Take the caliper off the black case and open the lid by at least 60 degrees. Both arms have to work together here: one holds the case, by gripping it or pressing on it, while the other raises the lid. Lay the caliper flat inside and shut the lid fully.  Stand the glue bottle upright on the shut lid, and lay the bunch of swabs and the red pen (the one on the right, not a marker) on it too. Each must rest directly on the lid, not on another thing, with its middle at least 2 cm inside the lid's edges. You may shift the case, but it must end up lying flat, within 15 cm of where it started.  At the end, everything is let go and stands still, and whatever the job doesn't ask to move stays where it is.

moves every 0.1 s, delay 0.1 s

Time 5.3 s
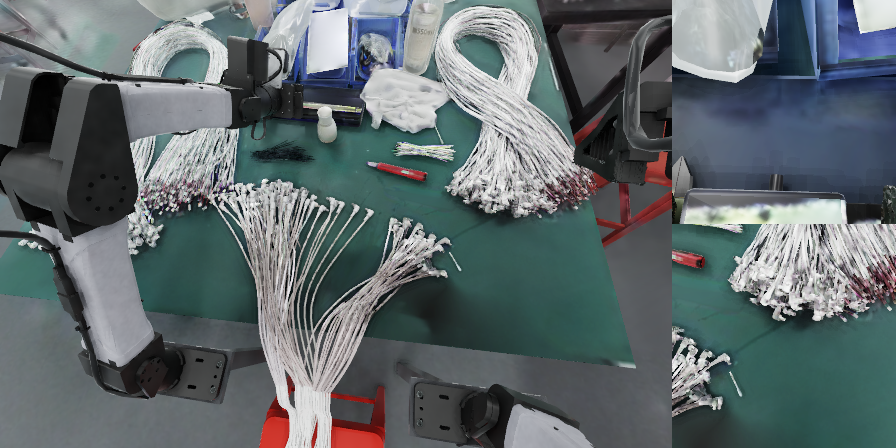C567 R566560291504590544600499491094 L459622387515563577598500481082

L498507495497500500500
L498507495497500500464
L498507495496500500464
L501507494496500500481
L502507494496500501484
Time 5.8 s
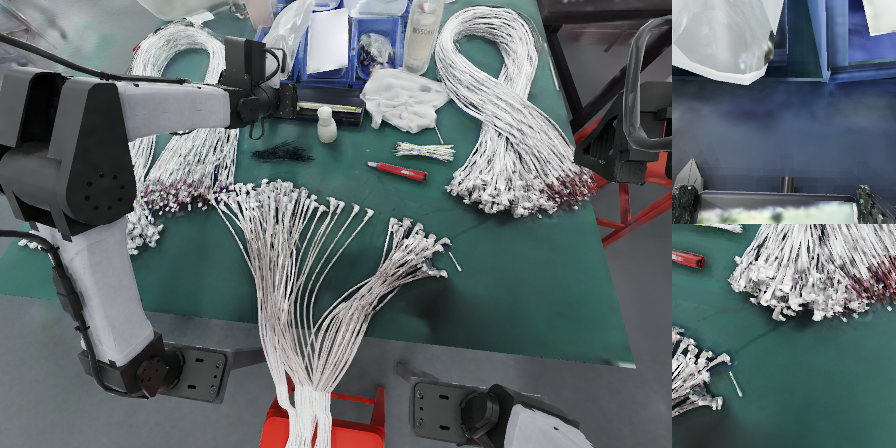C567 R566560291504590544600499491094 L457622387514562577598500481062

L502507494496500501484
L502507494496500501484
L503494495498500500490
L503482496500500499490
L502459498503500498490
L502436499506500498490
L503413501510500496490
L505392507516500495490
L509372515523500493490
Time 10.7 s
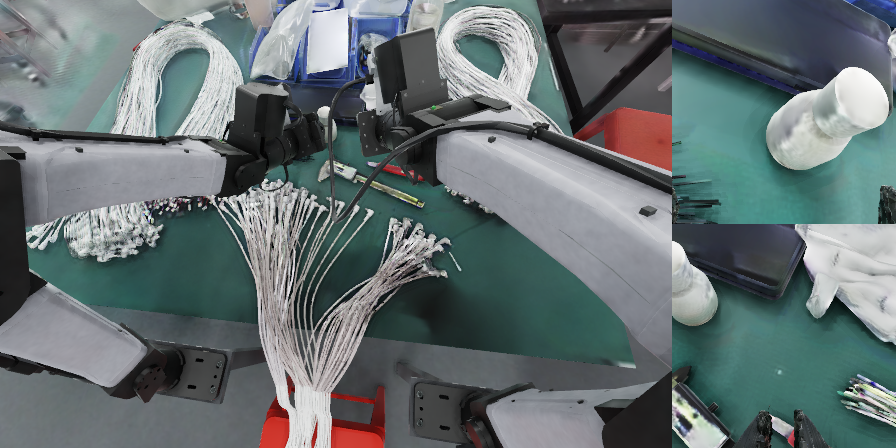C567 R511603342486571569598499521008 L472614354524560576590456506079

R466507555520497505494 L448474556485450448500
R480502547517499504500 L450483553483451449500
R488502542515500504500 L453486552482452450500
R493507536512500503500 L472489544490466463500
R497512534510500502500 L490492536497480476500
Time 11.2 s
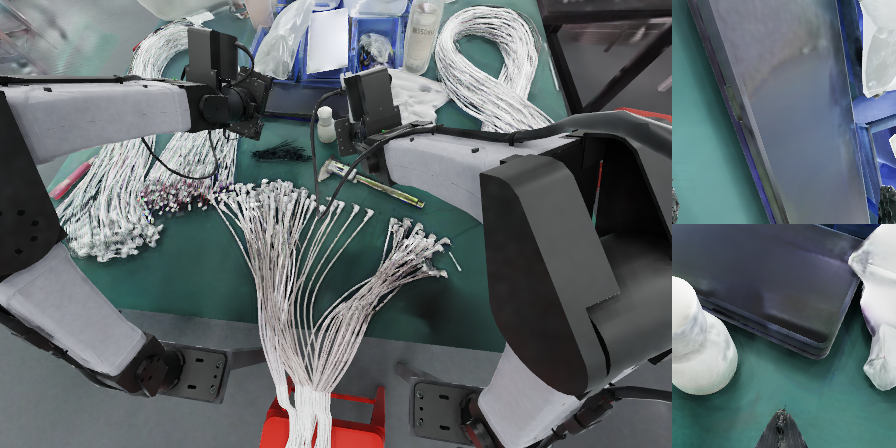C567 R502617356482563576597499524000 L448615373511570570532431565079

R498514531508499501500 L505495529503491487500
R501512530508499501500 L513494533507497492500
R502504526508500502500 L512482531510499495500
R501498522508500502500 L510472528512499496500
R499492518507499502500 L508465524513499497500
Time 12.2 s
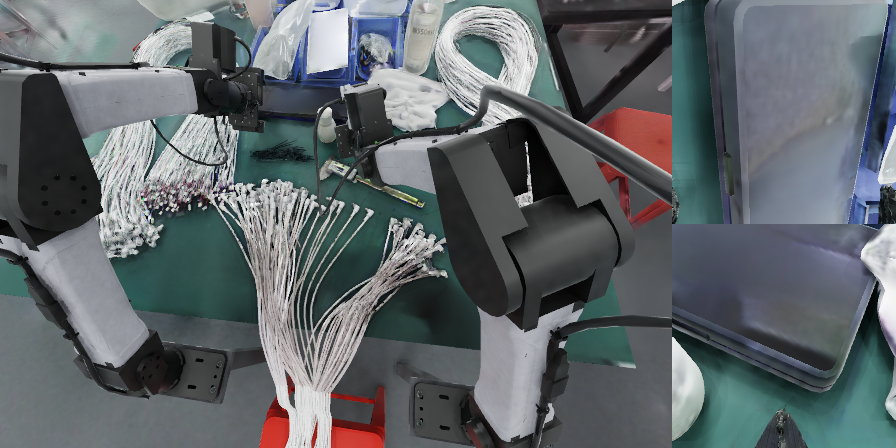C567 R501626363482560578597498523000 L446621380512574567513432573079

R500493510504499501500 L504482510507500499500
R499497506 L503486508506500499500
R498499503 L502489505504500499500
L501492503
L500495501
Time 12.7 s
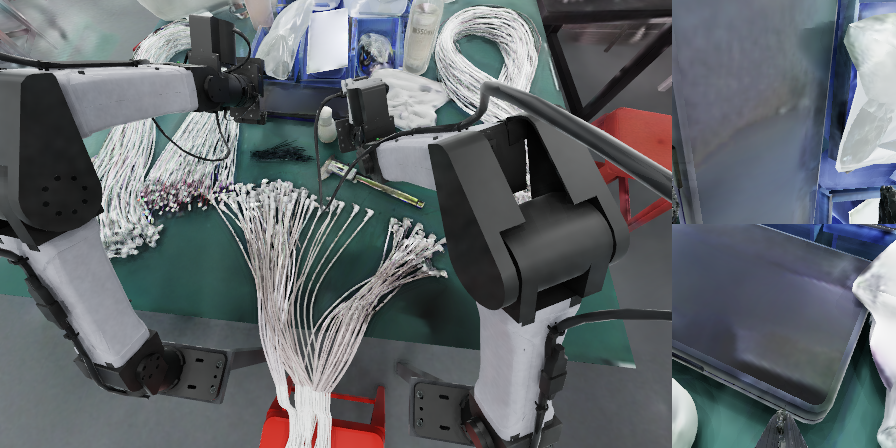C567 R501625366481557580597498524000 L447617383513569571512428568080

L499496500
L500496500
L499496500
L499497500
L499497500
L500497500
L500497500
L499497500
L499497500
L499497499
L499497499
L500497500
L500498499
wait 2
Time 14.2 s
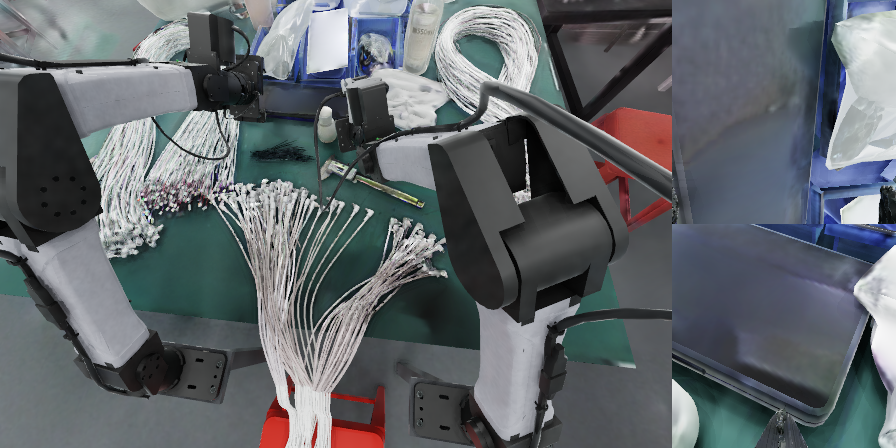C567 R501625366481556580597498524000 L448616383513568572512427567080

hold
L499502499
L499502499
L499502499
L499509498498500501500
L499516498497500501500
L499523498495500501500
L498529497494500502500
L498536497493500502500
L498542496492500502500
L498542496492500502500
L498541496492500502500
L498537497493500502500
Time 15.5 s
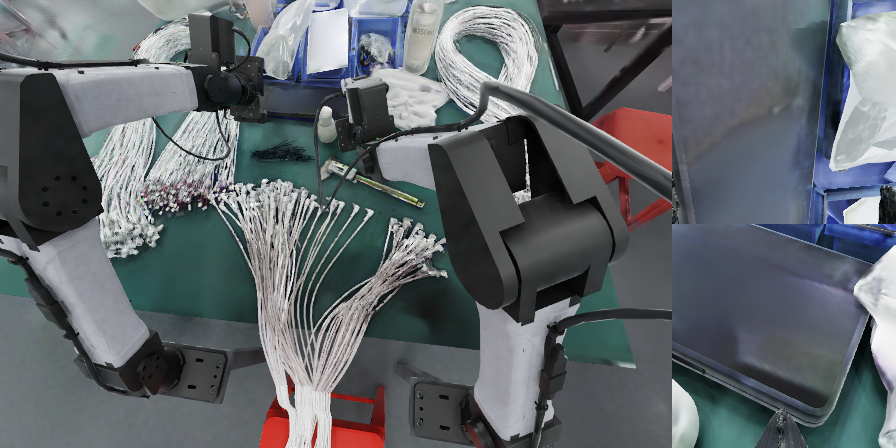C567 R501625366481556580597498524000 L448617383513569571512428568080

L498535497493500502500
L498534497493500502500
L498534497493500502500
L498531496494500502500
L498520497496500501500
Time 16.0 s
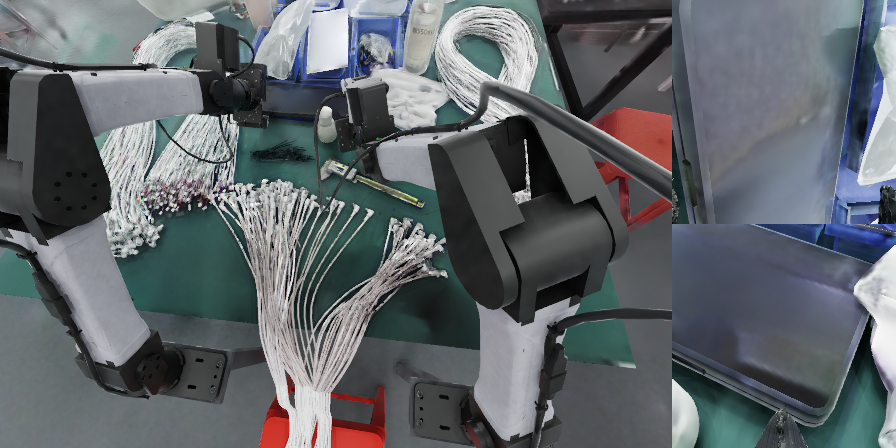C567 R501625366481556580597498524000 L447623383513572569512430571080

L499508498
L499506498
L500506498
L500506498
L500506498
L500506498
L499505498
L499505498
L500505504502500500500
L500504510505500499500
L500504509504500499500
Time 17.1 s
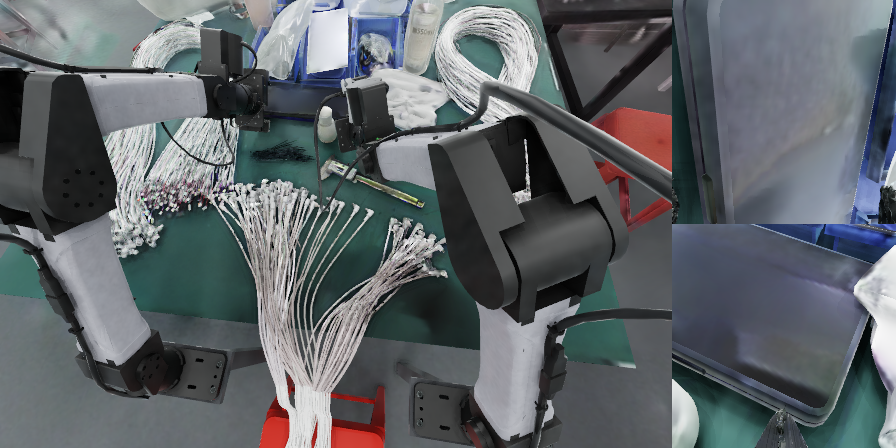C567 R501625366481556580597498524000 L448624384513572569512430571080

L500504505
L500497502502501500500
L501490504503501500500
L501482505504501499500
L501474507506501499500
L501467508507500499500
L501459510509500498500
L501460510509500498500
L502460510509501498500
L502460510509501498500
L502460510509501498500
L501460510509500498500
L501460510509500499500
L501462509508500499500
L501464508508500499500
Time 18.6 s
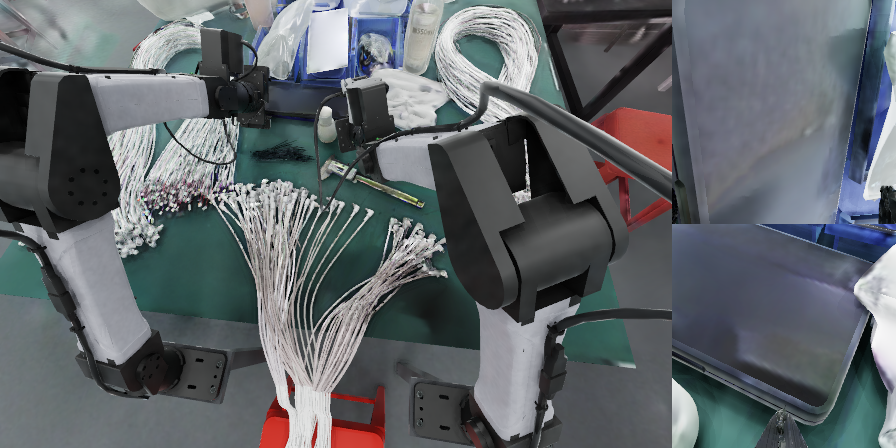C567 R501625366481557580597498524000 L448623386513569571512428568080

L501467507507500499500
L501476506506500499500
L501487505504500499500
L501499502
L500507500
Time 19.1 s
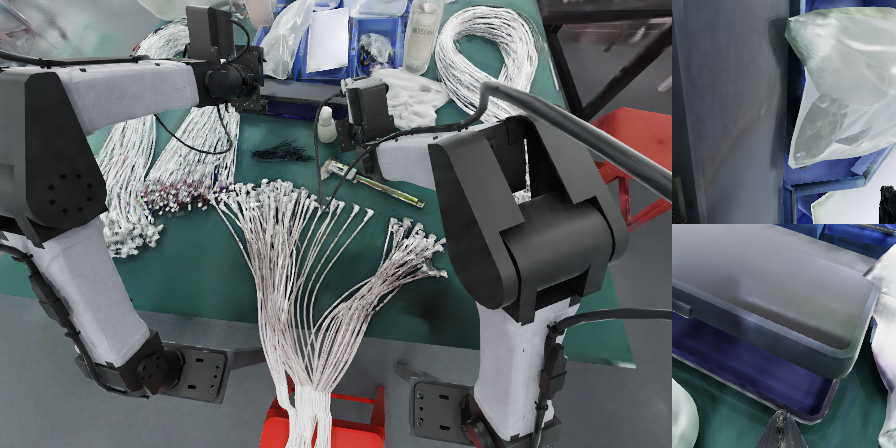C567 R501625366481557580597498524000 L448613388514564576511423563080

L500508499
L500508499
L500508499
L500509499
L500510498
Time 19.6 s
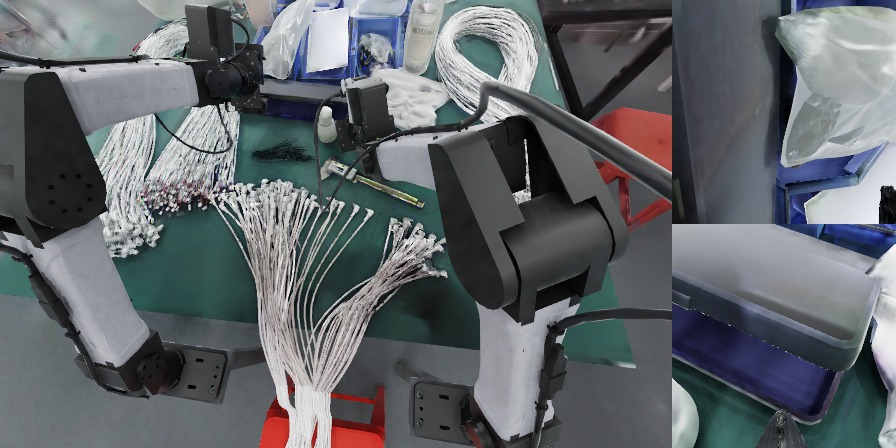C567 R501625366481557580597498524000 L449612388514563577510422562080

L499510497
L499511497
L499511497
L499510497497500501500
L499510496497500501500
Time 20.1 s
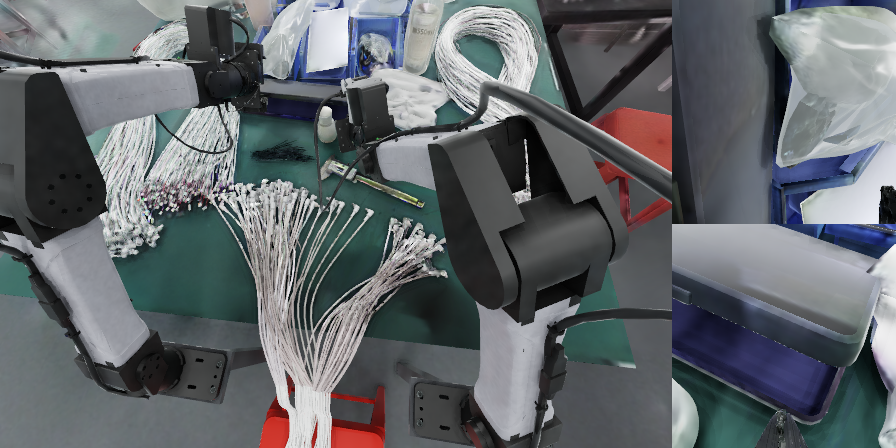C567 R501625366481557580597498524000 L449612389514562577510421561080

L499510497497500501500
L499509497497500501500
L499508498
L500507498
R501502506501501501500 L500507498
R503503513 L500507498
R503504518502502501500 L500507498
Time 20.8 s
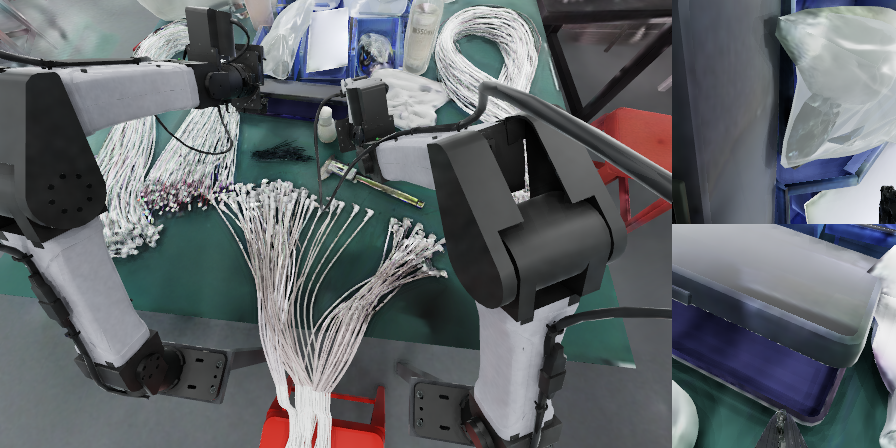C567 R501625367481557580597498524000 L449612388514562577510422561080

R505504520502502501500 L499506498
R506506512 L500504498
R506508505499501500500
R506510499
R505512497498501499500
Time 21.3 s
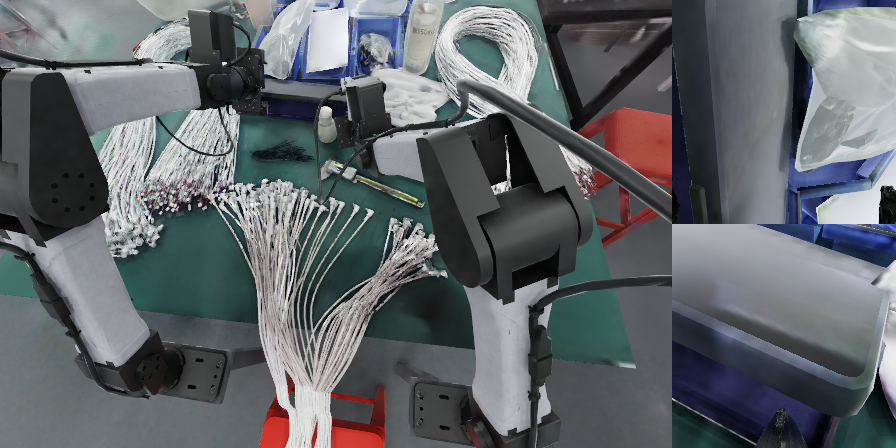C567 R501628371482556581597498523000 L448614388514564576511423563080

R504512497
R505512497
R504512497
R504512497
R504512497
R504512497
R504511497
R504511497
R504511496497500499500
R504511496497500499500
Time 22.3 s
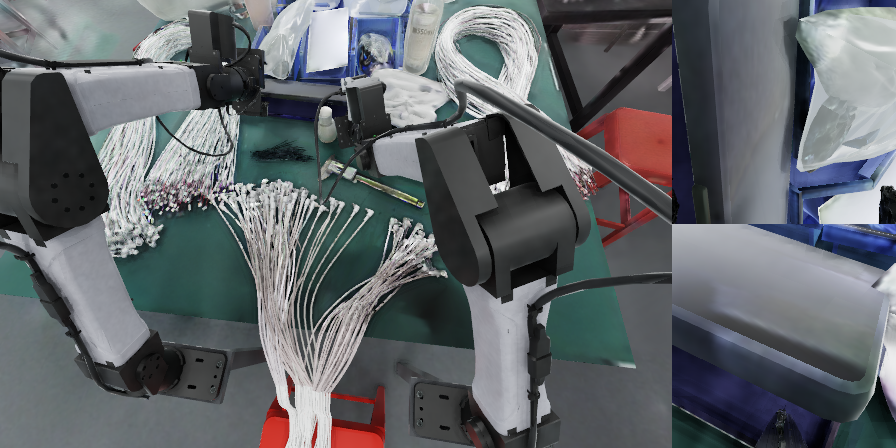C567 R501628372482555581597498523000 L448614388514564576511423563080

R504511495496500499500
R504510495496500499500
R504510495496501499500 L500492506503500499500
R504510495496501499500 L501485510506500499500
R504510495496501499500 L503478516509500498500
R504510496497500499500 L504472521512500498500
R504510495497500499500 L505467526516500497500
R503510495497500499500 L505466528519500497500
R503510495497500499500 L504471524516500497500
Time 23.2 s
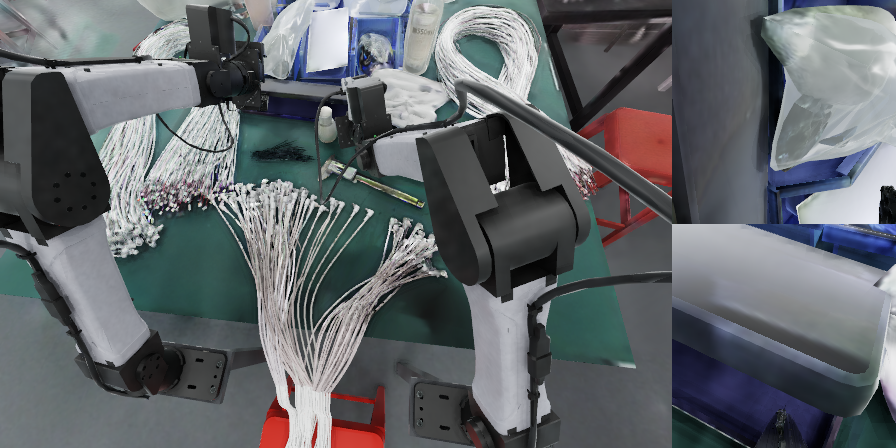C567 R501628372481555581597499524000 L449612390515560578511420559080

R503510495497501499500 L503472520514500497500
R503510495497501499500 L503472516512500497500
R503510495496501499500 L502473515511500497500
R503510495496501499500 L502474514511500498500
R503510495496501499500 L502475514510500498500
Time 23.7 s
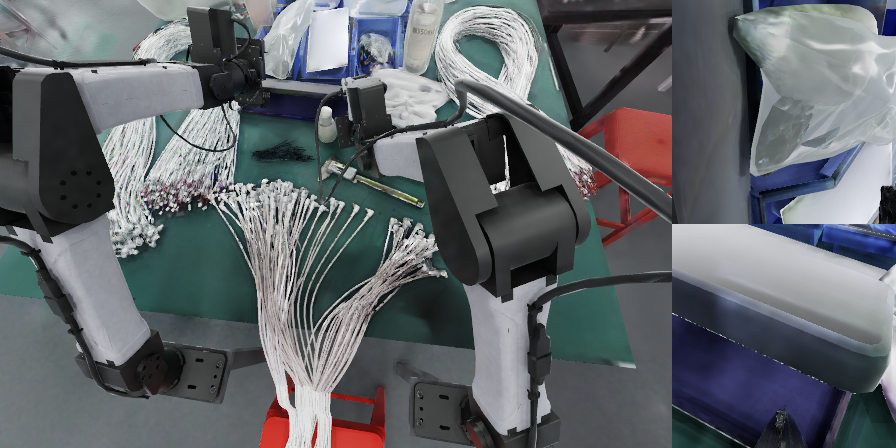C567 R501628372481555581597499524000 L450610393515556581510417555080

R503509496497501499500 L502478512509500498500
R503509496497501499500 L501483509507500498500
R503509496497501499500 L500492504504500499500
R503509495497501499500
R503510495496501499500
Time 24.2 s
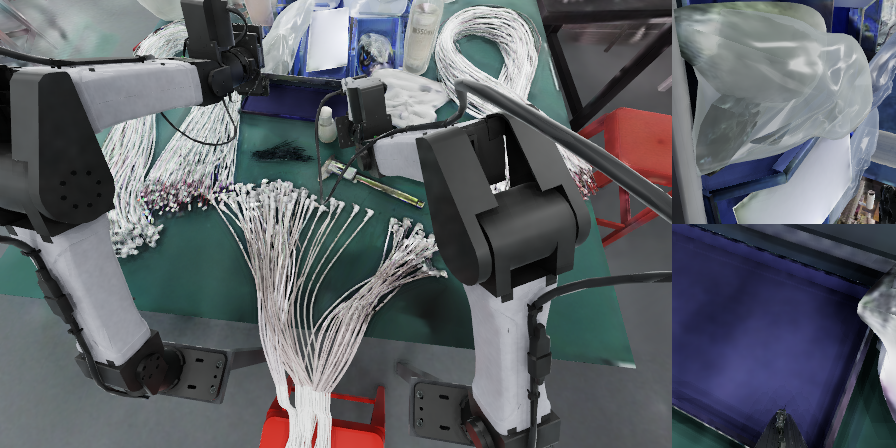C567 R501628372481555581597499524000 L450604396516548586509412548080

R503509496497501499500 L499503499
R503508496497501499500 L499503499
R502508496497501499500 L499503499
R503508496497501499500 L499503499
R503508496497501499500 L499503499
R503508496497501499500 L499503499
R503508496497501499500 L499503499
R503508496497501499500 L499503499
R503508496497501499500 L499503499
R503508496497501499500 L501503498
R503508496497501499500 L503503498
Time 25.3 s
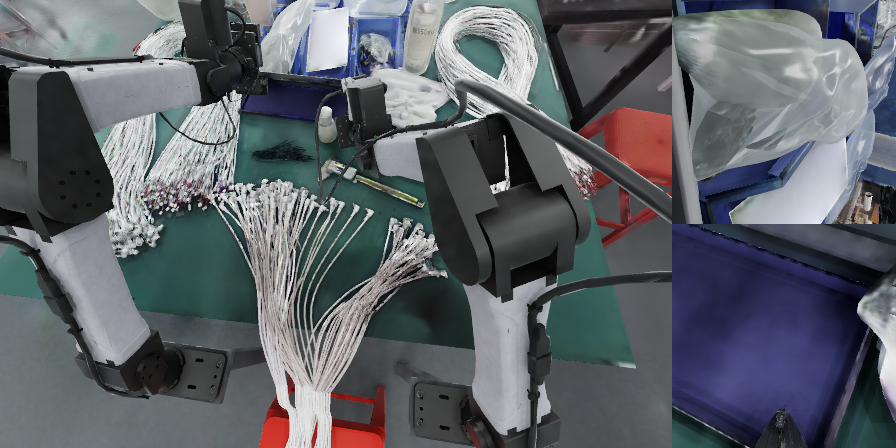C567 R501628372481555582597499524000 L449604397516548586508412547080

R503508496497501499500 L503503498
R503508496497501499500 L503503498
R503508496497501499500 L503503498
R503509496497501499500 L503499506503500499500
R503508496497501499500 L504495514507500498500
R503509496497501499500 L505493522511500498500
R503508496497501499500 L506489528515500497500
R503508496497501499500 L505485522514500497500
R503508496497501499500 L504481515511500498500
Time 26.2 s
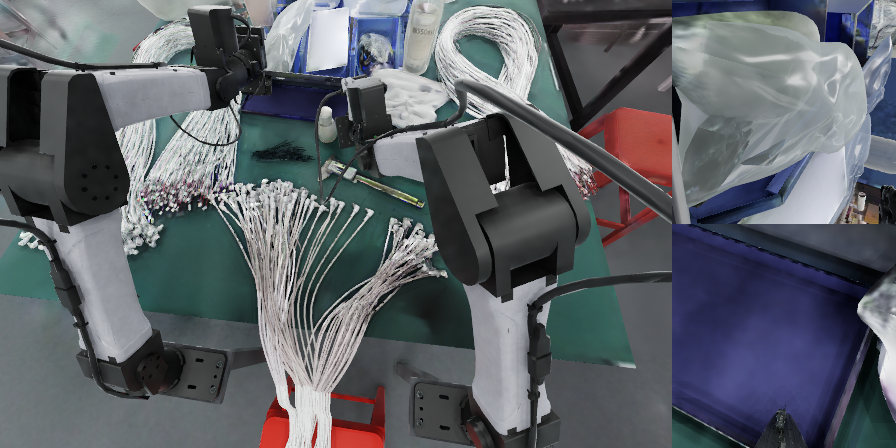C567 R501628372481555582597499524000 L450607401516543589507410543080

R503508496497501499500 L503477510509500498500
R503508496497501499500 L502476508508500498500
R503508496497501499500 L502477508508500498500
R503508496497500499500 L502477508508500498500
R503508496497500499500 L502478508507500498500
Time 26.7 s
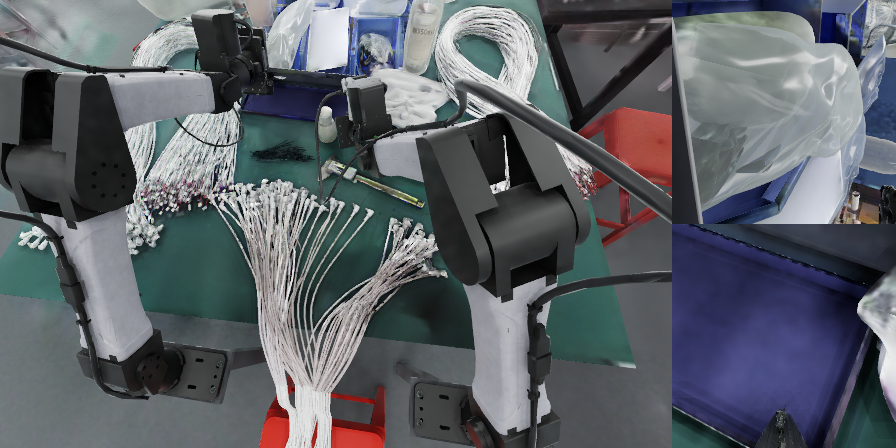C567 R501628372481555582597499524000 L451607403517541590507409540080

R502508496497500499500 L502482506506500499500
R503508496497501499500 L501489503504500499500
R502508496497500499500 L500497500
R503508496497501499500
R503508496497501499500
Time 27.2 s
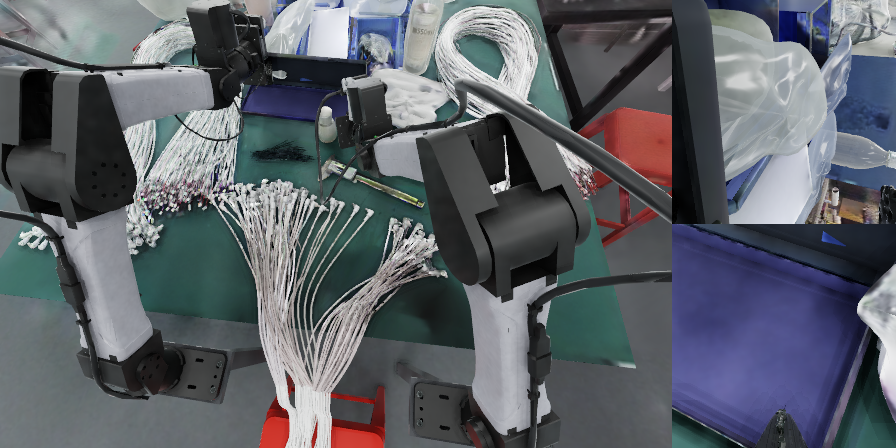C567 R501628372481555582597499524000 L451602405517534592506406534080

R503508496497500499500 L500503498
R503508496497500499500 L500503498
R503508496497501499500 L500503498
R502508496497501499500 L500503499
R503508496497500499500 L499503499
R503508496497500498500 L499503499
R503508496497501498500 L500503498
R502508496497501498500 L500503498
R503508496497500499500 L500503499
R503508496497500498500 L499503499
R503508496497501498500 L500503499
R502508496497500498500 L500503499
R503508496497500498500 L500503499
R502498497499500499500 L498503490
R502487498500500500500 L496503480
R501466499503500501500 L494500464
R501445500506500502500 L494482455
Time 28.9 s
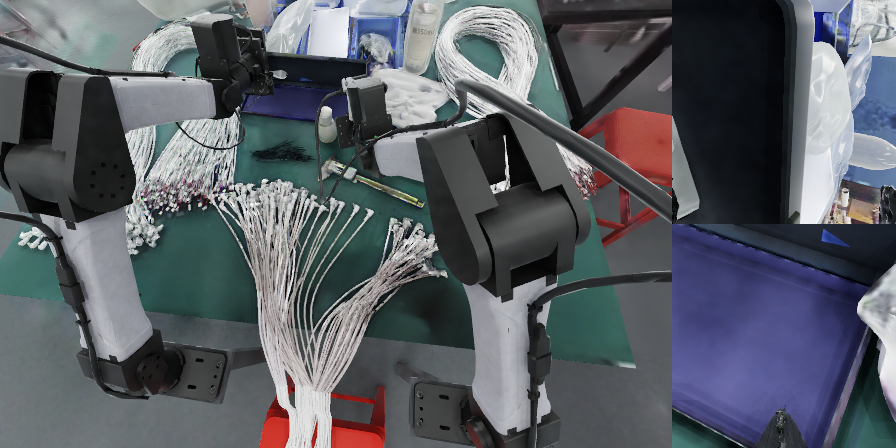C567 R501628372481555581597499524000 L450609400517538591507408538080

R500425502509500503500 L505464452508508509500
R497405505513500504500 L516459452511515518500
R493386511520499506500 L530466451512523529500
R491370516525499508500 L539477449511528535500
R504377508525487504514 L542484447510531539500
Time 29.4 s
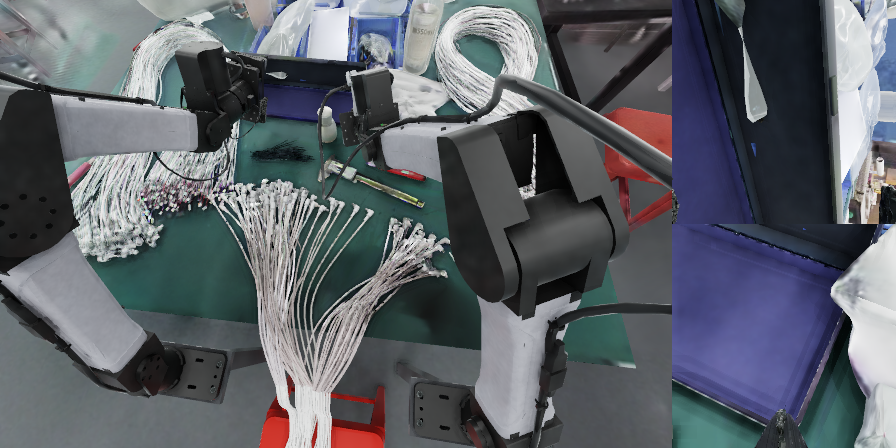C567 R504622368483560578597499523000 L453606380521540589527410534080

R518389497523476500510 L540486447510532540500
R536408483520464494518 L538487446510532541500
R541427470517455490509 L537491444508532542500
R537440462516448487518 L536498441506531544500
R530447457516443485513 L534504439505531545500
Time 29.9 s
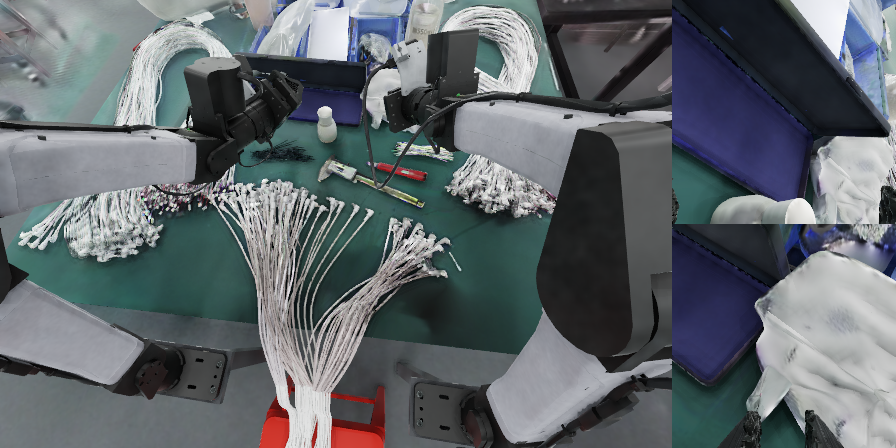C567 R524608363467560573589495545023 L469602360536542583573431503080

R526449453516440484518 L531508438504530546500
R527447454517439484512 L526510439504528547500
R525445461518442486515 L521513443504527547500
R523461460515446487509 L517517447504526547500
R511476462510456491508 L510525465502518537500
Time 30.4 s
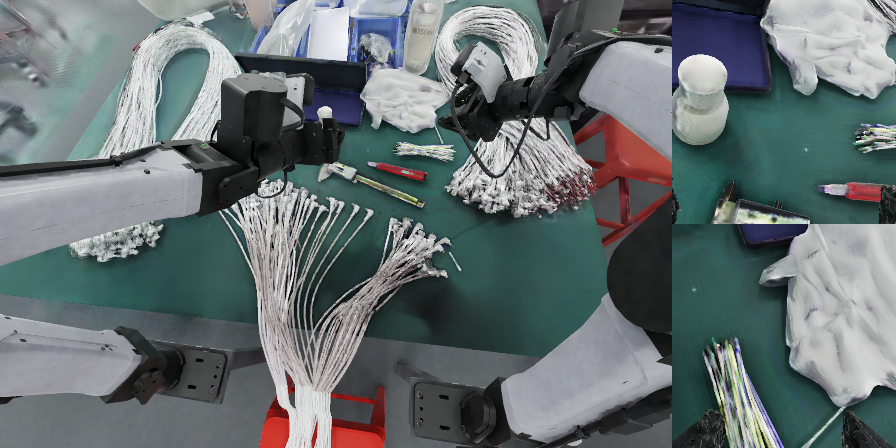C567 R546603349444568546547481586050 L487602338544555571590475464080

R501479467508465494500 L505527482502510525500
R491472480510476498500 L501528501501503515500
R488467493512484500500 L500536509500500510500
R489466502513490501500 L500532511500499507500
R491466508514494501500 L501520510501499504500
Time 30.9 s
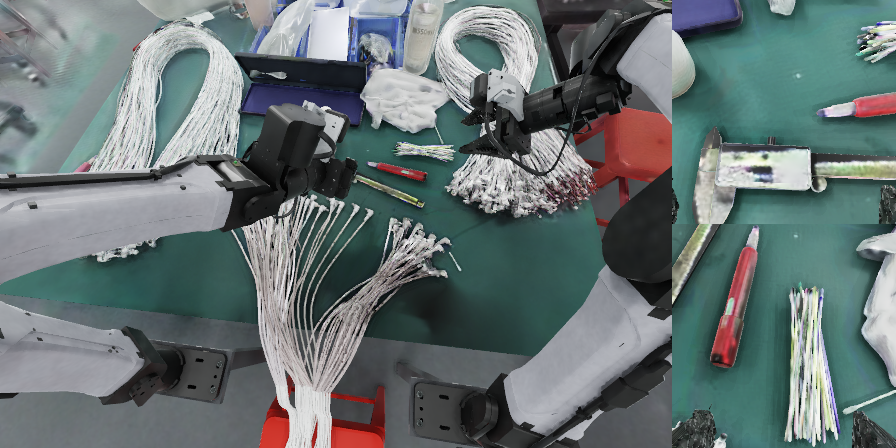C567 R550606337436573524517483597055 L491613332539565565587497451080

R493466511514495501500 L500507508
R493467512514496501500 L499503506
R494469511512497501500 L498503504
R494476507509498501500 L497504503
R496481504506499500500 L497505503500499503500
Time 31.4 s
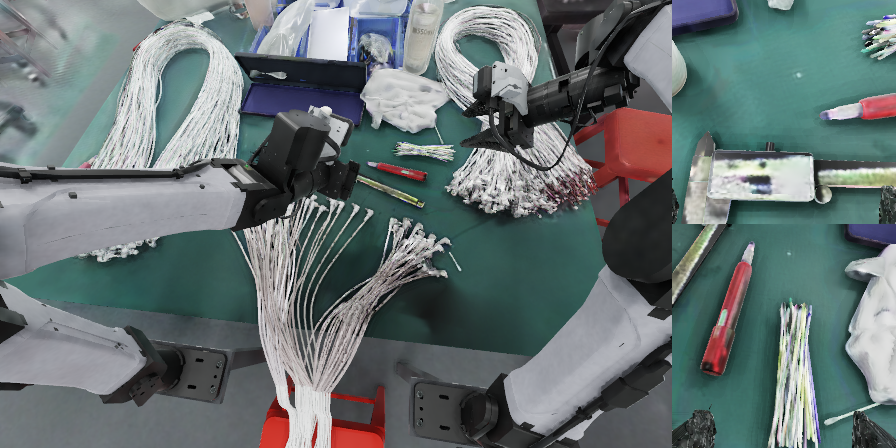C567 R549601339434571526514477596055 L492615334539564566587498451080

R497485502505500499500 L497504503
R499489502504500499500 L498502502
R499494502 L499499502
R499501502 L499498502
R500505502 L499498501
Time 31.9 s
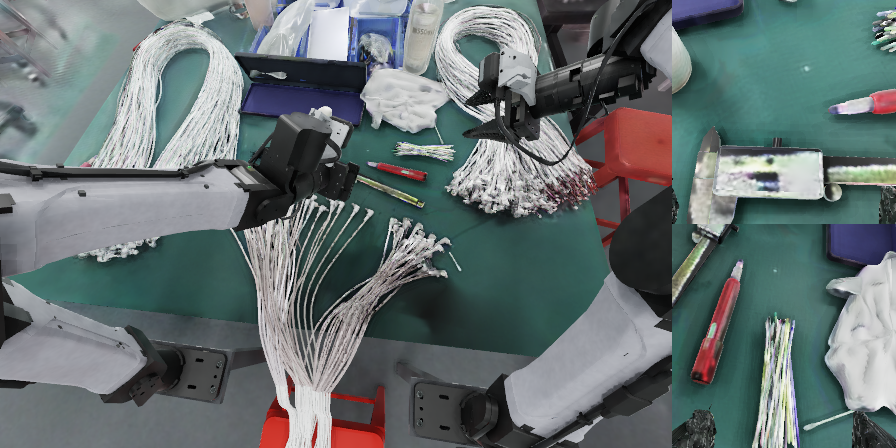C567 R549596339434569530513471595055 L491617334537565567587500451080

R500505502 L499499501
R500504501
R500505501
R499505500 L499502499
R499505499 L499502498
